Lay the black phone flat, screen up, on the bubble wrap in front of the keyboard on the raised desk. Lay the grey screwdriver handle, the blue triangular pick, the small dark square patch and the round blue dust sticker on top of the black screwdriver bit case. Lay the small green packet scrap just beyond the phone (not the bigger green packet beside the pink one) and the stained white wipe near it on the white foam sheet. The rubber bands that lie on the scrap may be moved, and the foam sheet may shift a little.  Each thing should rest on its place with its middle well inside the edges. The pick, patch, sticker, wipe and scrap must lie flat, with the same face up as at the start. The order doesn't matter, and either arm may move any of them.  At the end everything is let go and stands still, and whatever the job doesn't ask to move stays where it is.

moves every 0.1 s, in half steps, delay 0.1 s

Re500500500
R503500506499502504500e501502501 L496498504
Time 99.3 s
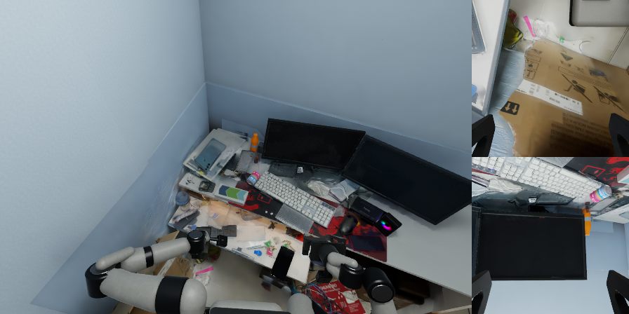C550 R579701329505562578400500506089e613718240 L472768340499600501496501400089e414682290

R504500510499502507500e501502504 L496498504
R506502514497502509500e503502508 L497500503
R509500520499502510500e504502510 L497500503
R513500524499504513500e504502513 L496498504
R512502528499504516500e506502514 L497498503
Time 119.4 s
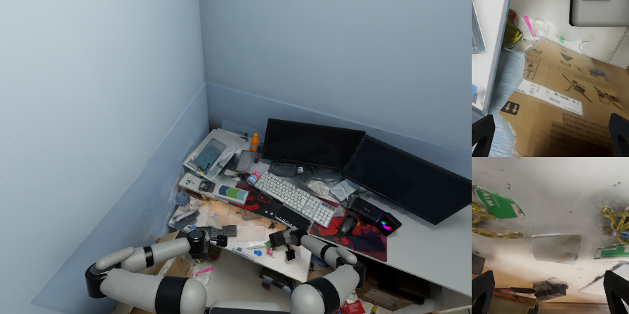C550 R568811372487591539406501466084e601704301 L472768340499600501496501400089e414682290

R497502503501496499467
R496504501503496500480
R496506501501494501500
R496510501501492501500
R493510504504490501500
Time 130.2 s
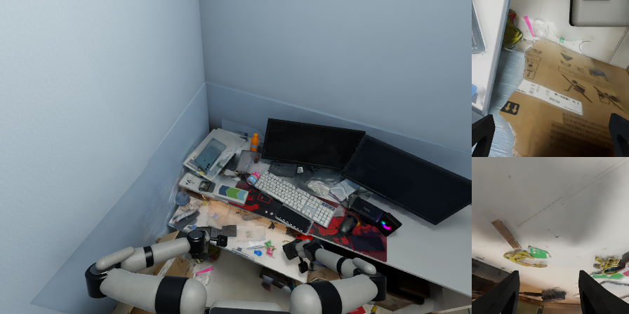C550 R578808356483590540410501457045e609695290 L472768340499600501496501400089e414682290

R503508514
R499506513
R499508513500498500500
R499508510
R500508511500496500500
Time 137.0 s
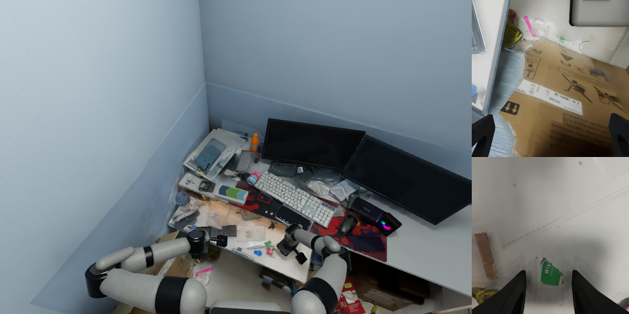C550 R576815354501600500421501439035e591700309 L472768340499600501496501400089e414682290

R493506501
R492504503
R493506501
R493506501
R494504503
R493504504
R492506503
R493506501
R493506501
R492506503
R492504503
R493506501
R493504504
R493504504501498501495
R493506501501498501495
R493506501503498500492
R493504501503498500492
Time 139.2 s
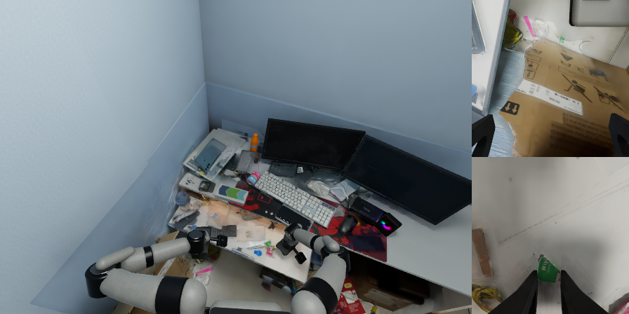C550 R575815355500600500421500438017e590701310 L472768340499600501496501400089e414682290

R501502501501500499494
R501502501501500499495
R500502500501500499495
R497496492500500500506
R493490482
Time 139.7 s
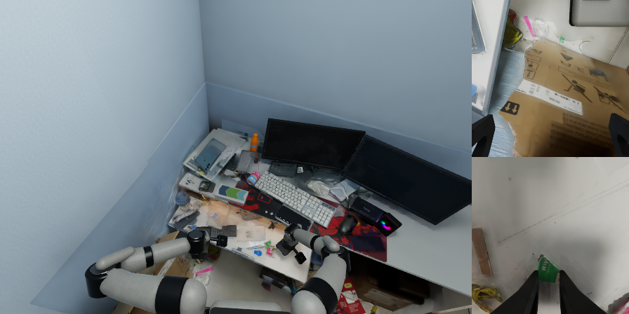C550 R575815355501600501422501438016e591700309 L472768340499600501496501400089e414682290

R488472469501506501500
R481454459503514503500
R469456492504524501500
R458466526507530501500
R447478534507524504500
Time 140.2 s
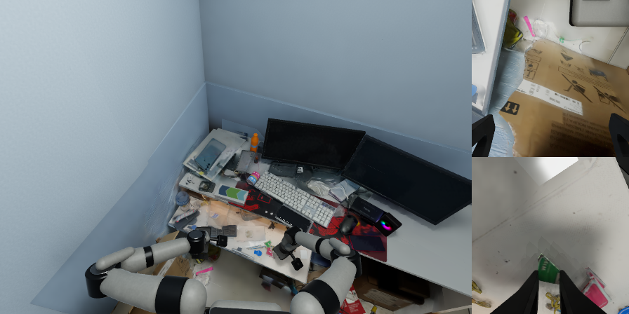C550 R568809351501600505413503450016e595696306 L472768340499600501496501400089e414682290

R439486530503520506500
R437492536503522506500
R432492543504522504500
R458494526503514503500
R456496527501514504500
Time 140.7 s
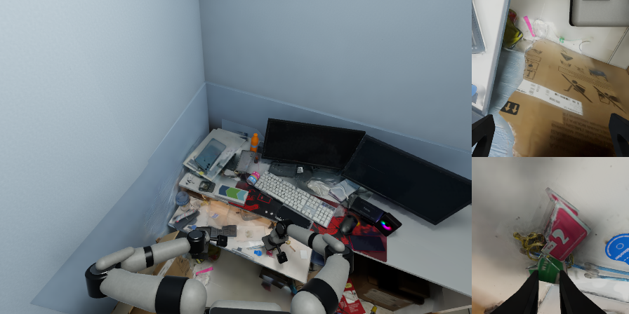C550 R553807359499600510406502465016e591699310 L472768340499600501496501400089e414682290

R451496536504520504500
R435492546506522506500
R448492527503514506500
R466500529501512504500
R482508533501512501500
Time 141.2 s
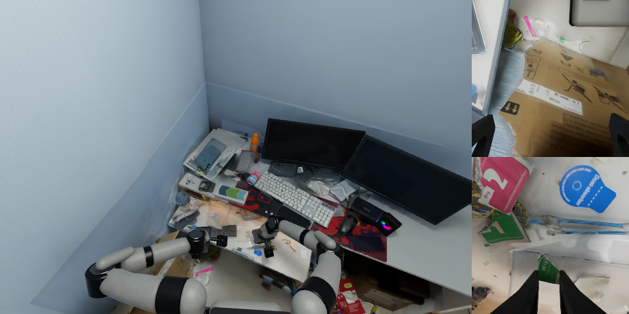C550 R543807367499599513402502479016e586702313 L472768340499600501496501400089e414682290

R479508536503512503500
R478508526500504506500
R489510520
R500508517
R500506511
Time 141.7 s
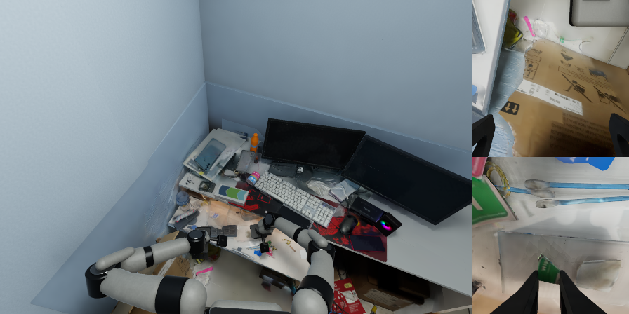C550 R542811374499599515401502485016e580706316 L472768340499600501496501400089e414682290

R497502509
R493500507
R496502507
R500504508
R497500506
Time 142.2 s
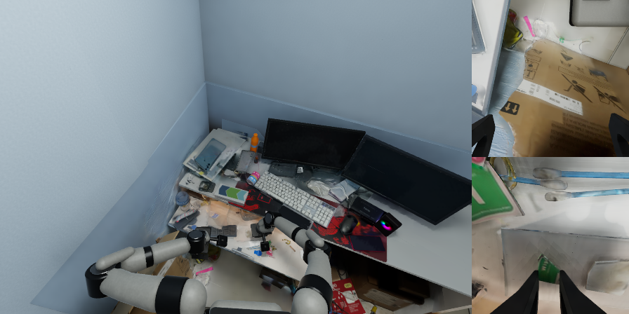C550 R543813377499599515401502484016e578708316 L472768340499600501496501400089e414682290

R496498504
R496498504
R497498503
R497496500
R496494501
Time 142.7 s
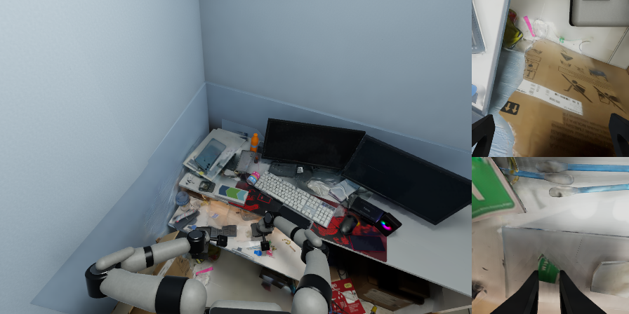C550 R543814377499599515401501484016e577709317 L472768340499600501496501400089e414682290

R496494501
R499496501
hold
hold
R500498500500500500514
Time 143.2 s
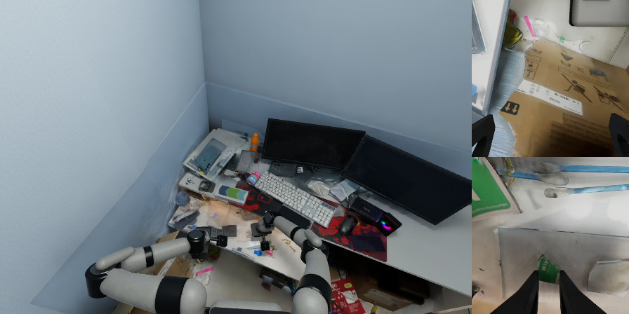C550 R542813377498599514401500484016e577709317 L472768340499600501496501400089e414682290

R500498500500500500512
R500500500500502500508
hold
hold
hold
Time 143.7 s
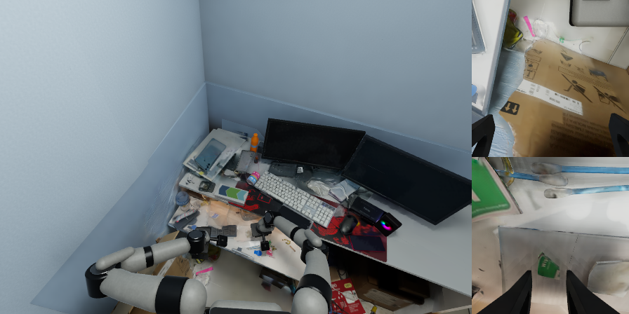C550 R542813377498599514401500484026e579707316 L472768340499600501496501400089e414682290

R494484480
R486468461
R508454443497506500500
R538450442494514497500
R569464450494516494500
R576478460496514496500
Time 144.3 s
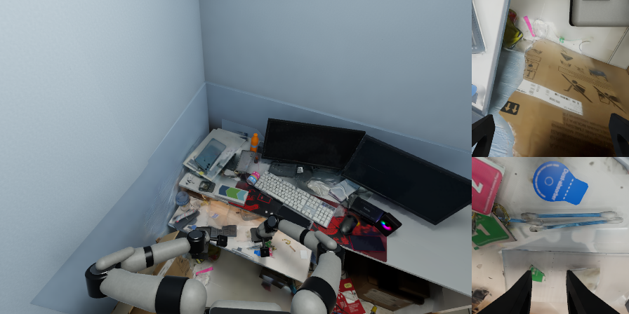C550 R544804364498599510400499490026e589700311 L472768340499600501496501400089e414682290

R569486464496510499500
R565486463496510499500
R562484463497512500500
R558484464497510500500
R562484463496510501500
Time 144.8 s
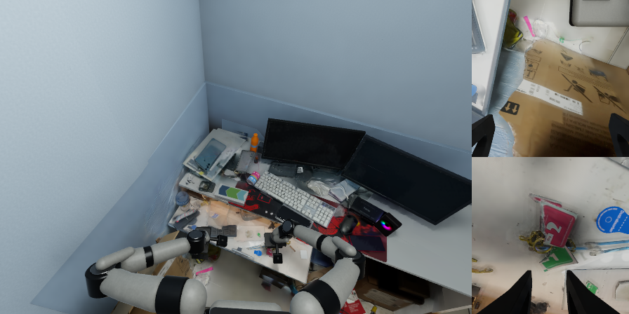C550 R560800355501600507400501499026e599692303 L472768340499600501496501400089e414682290

R562482463496512501500
R561484461494510500500
R558486461494510500500
R549486467496510501500
R544488467496508501500
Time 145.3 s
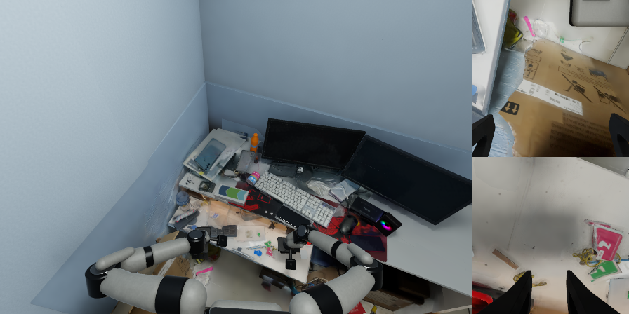C550 R574796347501600503400501508026e605686295 L472768340499600501496501400089e414682290

R535490473497506500500e520490472
R518494481e514496480
R517496486
R520500483497502500500
R517500483
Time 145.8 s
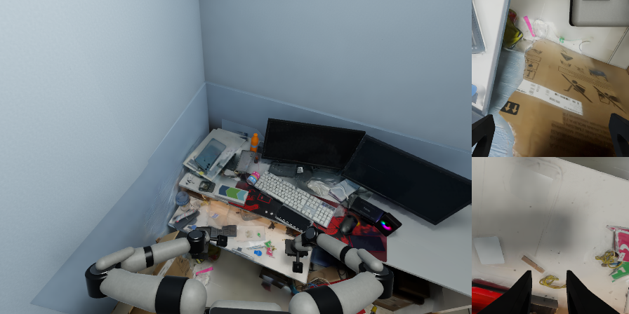C550 R580794343501600502401501512026e608683290 L472768340499600501496501400089e414682290

R517498486
R513500487497502500500
R513500487
R510500487
R513498487
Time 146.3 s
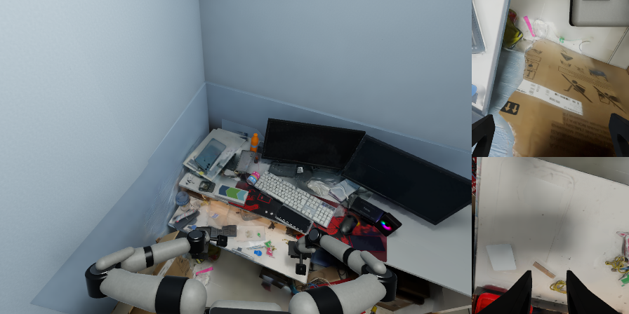C550 R583794341501600501401501514026e609682289 L472768340499600501496501400089e414682290

R507498490499502501500
R503498494
R499500496
hold
hold
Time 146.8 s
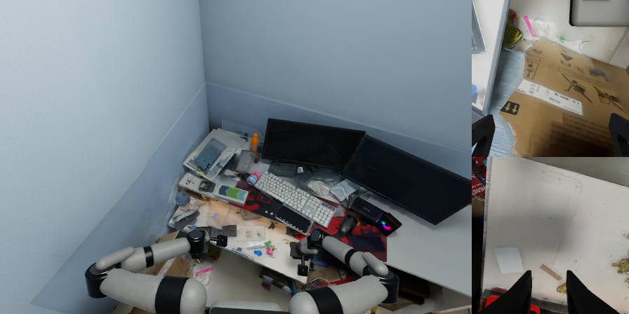C550 R585794340501600500401501514026e610682288 L472768340499600501496501400089e414682290

hold
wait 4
L500504503e501502501
L499514507e503506508
L494528514499502501500e507512516
L495544523497504503500e513518527
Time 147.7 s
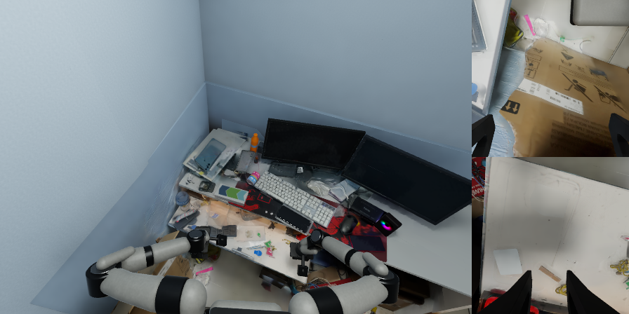C550 R584794339501600500401501514026e610682288 L471770342499600501497501400089e415683291

L496556527496506504500e519522535
L495562534497506506500e524524541
L495568537499508507500e529526542
L492574540500510508500e534526545
L489578543499514510500e541526549
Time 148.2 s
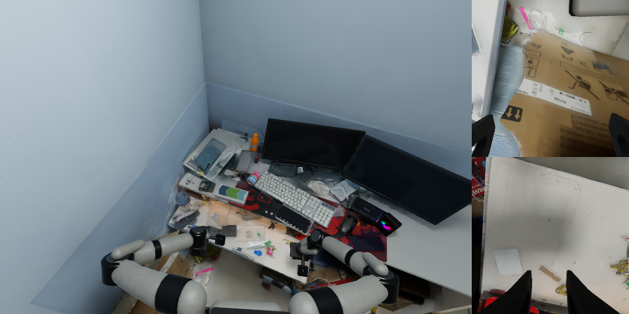C550 R584794339501600500401501514026e610682288 L467788349492600497492496400089e421689300

L486574545500514511500e546526551
L486570551503516514500e551524551
L483564554503518514500e556522549
L482556558504518516500e558520546
L481542565507518518500e561516543
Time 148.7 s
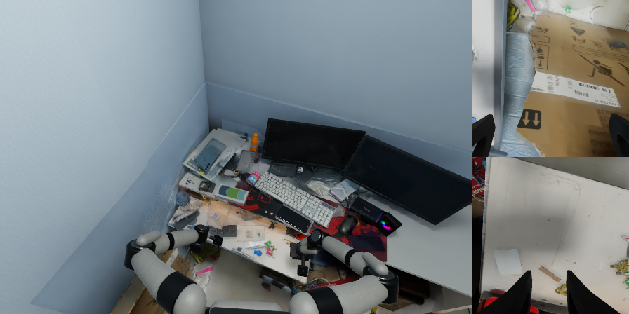C550 R584794339501600500401501514026e610682288 L460806360479598498481494402089e433694311

L484530568509520517500e563512539
L488520572510520515500e560510534
L486508574510518515500e557508528
L489500571511516514500e553504524
L495494565510516513500e545502519
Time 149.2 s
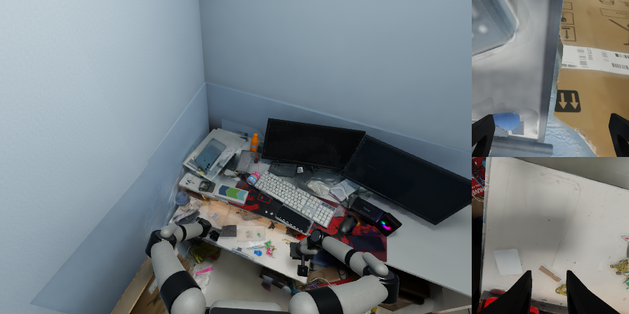C550 R584794339501600500401501514026e610682288 L454811376465593509468497405089e446697319

L499490555509514508500e538502515
L503490542507510507500e530500510
L502492527504506504500e518500507
L504496513e509500503
L504498504
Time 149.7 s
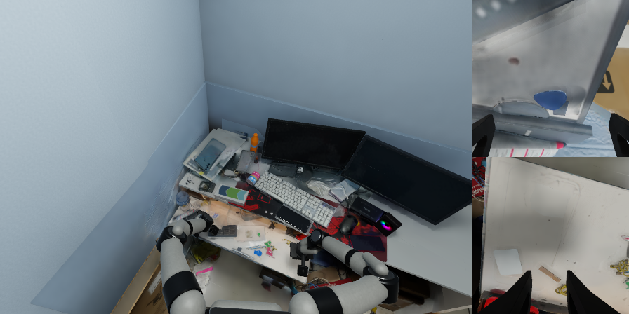C550 R584794339501600500401501514026e610682288 L453810385461591515462499407089e452698321

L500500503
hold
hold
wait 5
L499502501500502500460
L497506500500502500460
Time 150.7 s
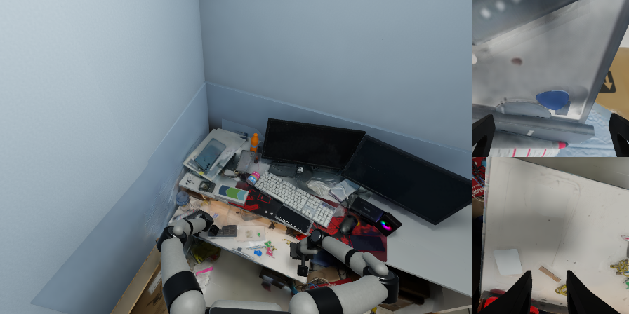C550 R584794339501600500401501514026e610682288 L453810385461591516461499408076e453698322

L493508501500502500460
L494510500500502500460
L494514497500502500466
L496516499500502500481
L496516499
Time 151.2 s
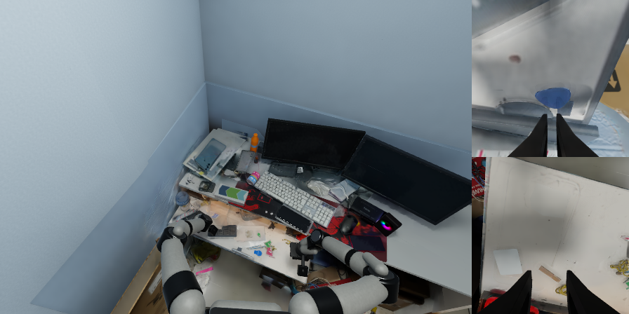C550 R584794339501600500401501514026e610682288 L451811386461590517460500408000e453699321

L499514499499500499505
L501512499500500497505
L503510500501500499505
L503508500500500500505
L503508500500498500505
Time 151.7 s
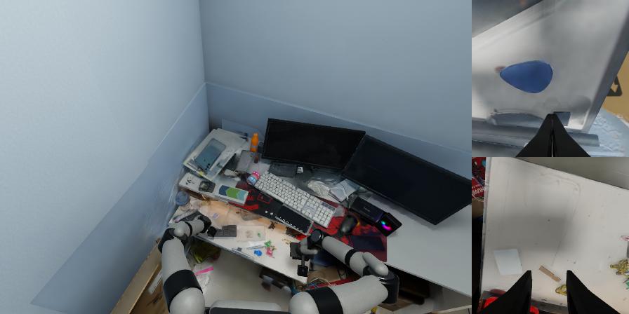C550 R584794339501600500401501514026e610682288 L450814385461590517459499409000e453701321

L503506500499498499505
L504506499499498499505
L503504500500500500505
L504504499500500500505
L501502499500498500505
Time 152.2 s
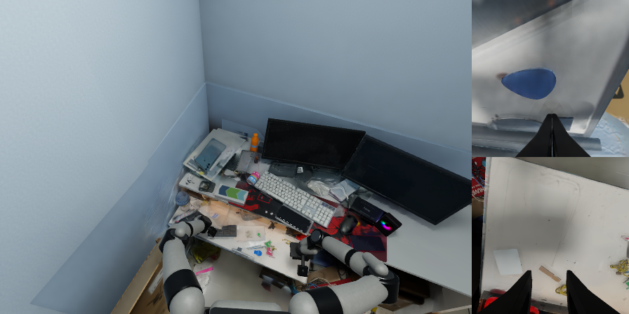C550 R584794339501600500401501514026e610682288 L451815386461590517459499409000e454702322

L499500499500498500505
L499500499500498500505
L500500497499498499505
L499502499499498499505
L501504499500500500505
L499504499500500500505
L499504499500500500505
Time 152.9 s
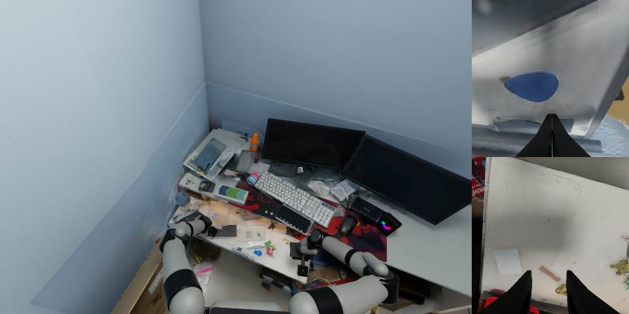C550 R584794339501600500401501514026e610682288 L451815386461591517459500409000e454702322

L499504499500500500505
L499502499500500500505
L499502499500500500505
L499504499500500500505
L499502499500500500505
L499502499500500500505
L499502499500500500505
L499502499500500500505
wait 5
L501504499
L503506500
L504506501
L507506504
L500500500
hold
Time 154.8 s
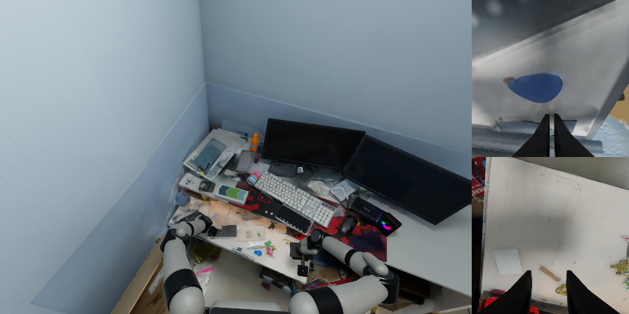C550 R584794339501600500401501514026e610682288 L452815386461591517460500408003e454703322

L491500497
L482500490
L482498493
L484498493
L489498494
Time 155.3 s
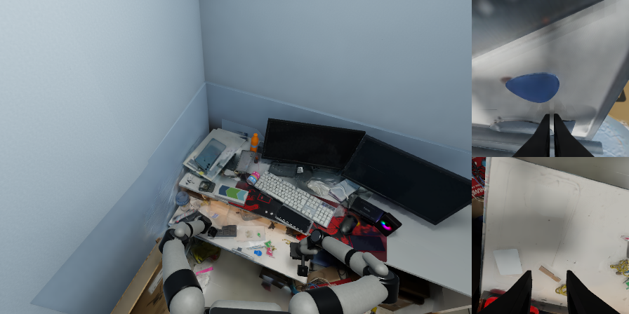C550 R584794339501600500401501514026e610682288 L451815386462591518459501409003e453702321

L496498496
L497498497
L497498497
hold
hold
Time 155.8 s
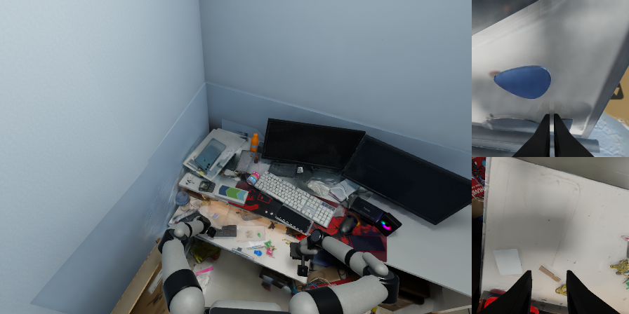C550 R584794339501600500401501514026e610682288 L450815385461590518460501409003e453701321

hold
L516478496499500499540
L531458491499500499540
L552446495494498486529
L565442502490498473510
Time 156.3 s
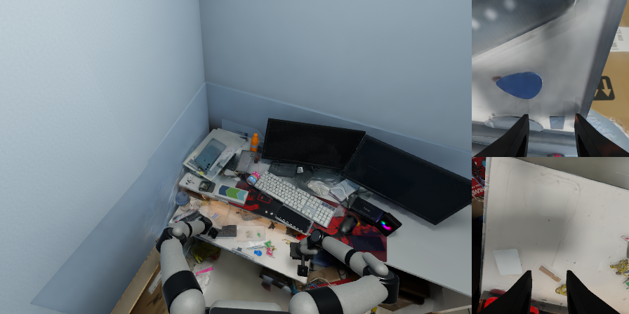C550 R584794339501600500401501514026e610682288 L454812382464592515459499409038e452698321

L547468504490498473500
L527488507494500483500
L517506500494500486500
L507508499496498493500
L499506504499498496500
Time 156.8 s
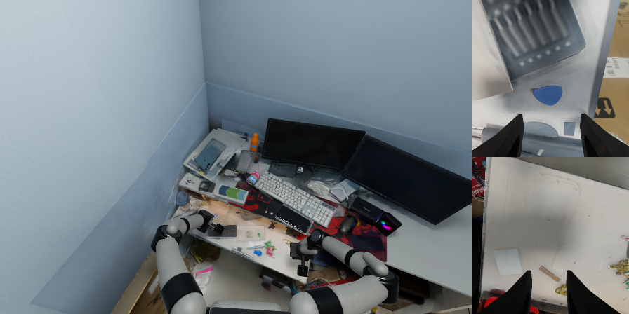C550 R584794339501600500401501514026e610682288 L463807382480598509459500409044e449694321

L499506504
L501510504499498496500
L500512506499498496500
L500512506499500496500
L503506506
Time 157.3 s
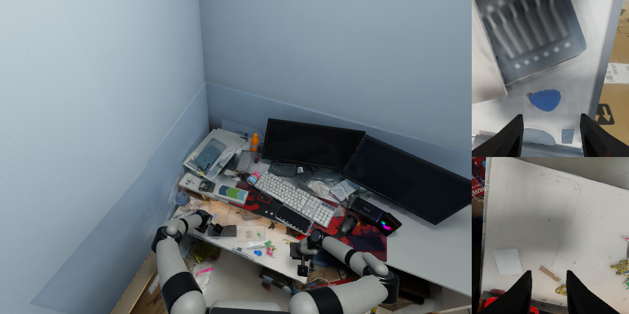C550 R584794339501600500401501514026e610682288 L462810382483598507460499408044e449695321

L506500506
L506496508
L506496508
L506496508
L506496508
L503498506
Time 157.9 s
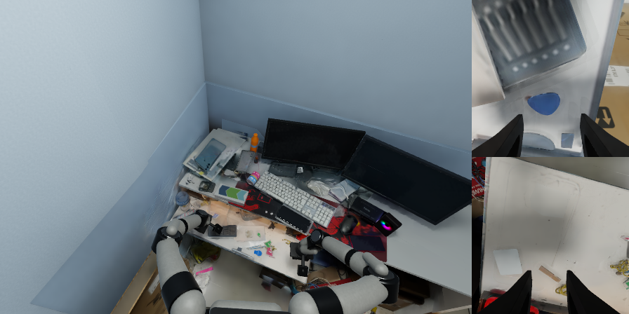C550 R584794339501600500401501514026e610682288 L463810382484598507460499408044e449696321

hold
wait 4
L500510503
L500518503
L500520500
L503518497
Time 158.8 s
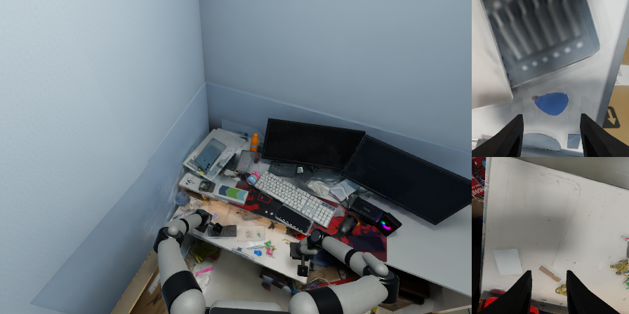C550 R584794339501600500401501514026e610682288 L462812383483598507460499408044e450698321

L501514501
L501512501
L500512500
L501512499
L501508499
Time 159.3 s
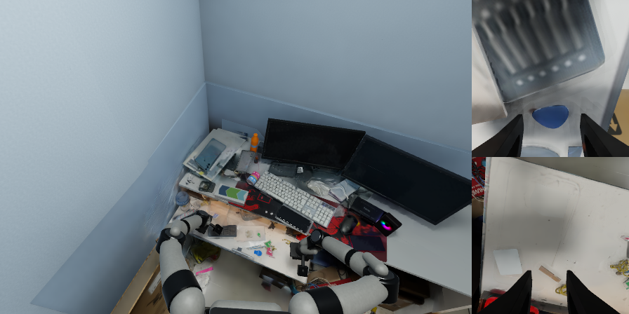C550 R584794339501600500401501514026e610682288 L462815383483598506460499408044e451700321

L503508500
L501506501
L500506500
L501504499
L501506499
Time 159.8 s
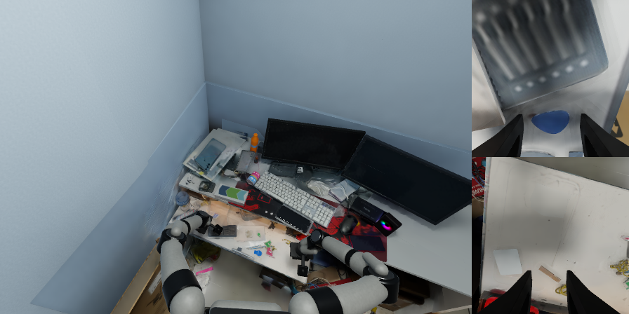C550 R584794339501600500401501514026e610682288 L462815384483598506460499408044e452701321

L501506499
L501506499
L501506499
L501506499
L501506499
L501506499
L501506499
L501506499
L501506499
L501506499
L501506499
L501506499
L503506497
L503506497501500499495
L503506497501500499495
L501506496500500497492
L501504496499500499492
L501504496499500499492
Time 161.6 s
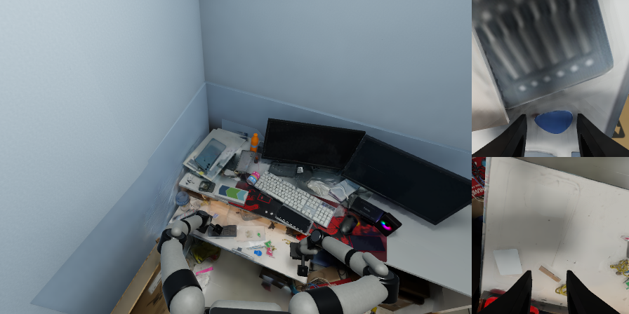C550 R584794339501600500401501514026e610682288 L463815384484598506460499408034e452701321

L500500497500500500492
L501500496500500500492
L500500497500500500492
L501500499501500499492
L501500499501500499495
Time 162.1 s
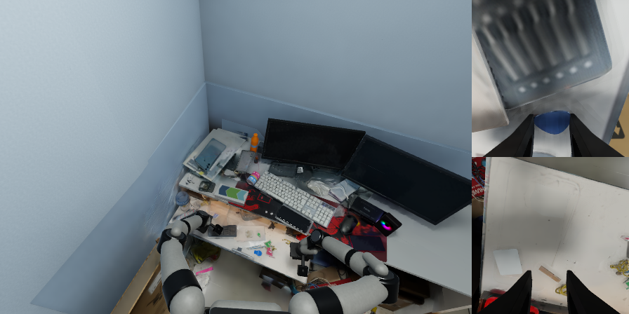C550 R584794339501600500401501514026e610682288 L463815384484599506460499408027e452701321

L501500499501500499495
L501488499500500500506
L501476499
L504456499
L500438503
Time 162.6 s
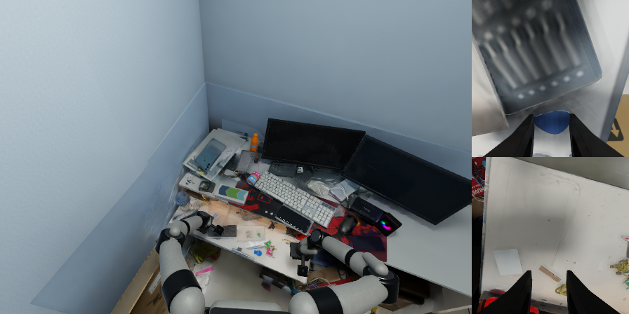C550 R584794339501600500401501514026e610682288 L465813383486599507459500409027e451699321

L521440498
L544452493
L548470488
L558484487
L562494485
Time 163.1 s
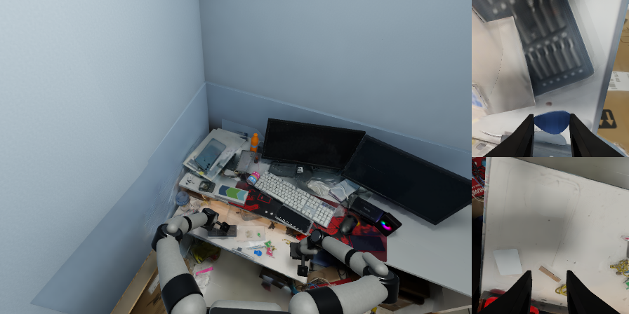C550 R584794339501600500401501514026e610682288 L474803381485599508460501408027e451692321

L562496485
L568496485
L565496485
L564496487
L559502485
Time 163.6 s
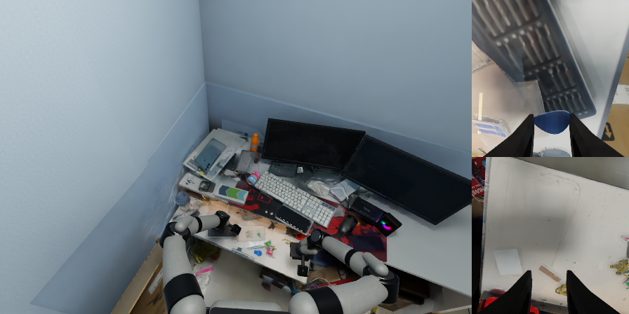C550 R584794339501600500401501514026e610682288 L488803379484598508460501409027e456693323

L547506487
L535508487
L521504493
L510508499
L501514501
